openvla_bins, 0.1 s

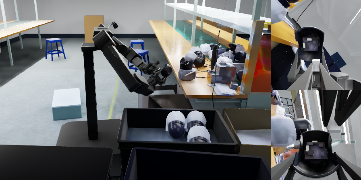R 225 -137 2048, 73 -67 15, -55 -71 -44, 69. L 181 -164 2105, 57 8 -82, -52 -73 -44, 12. Base. Camera 658, 0 -94 -34

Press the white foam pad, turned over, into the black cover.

128 128 127 128 129 128 145 132 128 123 129 128 128 12 128 128 128
